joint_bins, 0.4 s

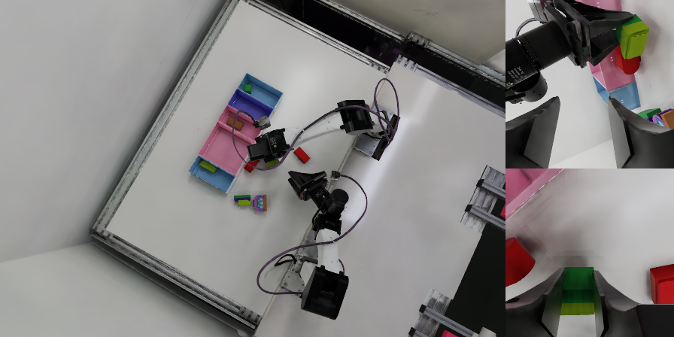R joints 43 126 97 -58 14 80, 314 -15 46, 20 -13 -97, -60 -80 -1, 31. L joints -79 79 25 24 -46 75, 202 36 147, 82 -45 -35, -24 28 -93, 53. Camera 276 203 1336, 6 -10 -99, -88 -48 0

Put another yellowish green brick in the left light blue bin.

110 136 160 101 93 105 55 146 157 138 151 143 138 150
